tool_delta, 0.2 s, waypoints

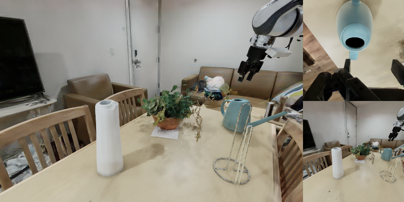R 482 170 753, -10 98 18, -90 -1 -44, 65. Camera 458, 0 35 94, 100 0 0

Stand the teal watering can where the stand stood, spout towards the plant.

R494487516502504506499
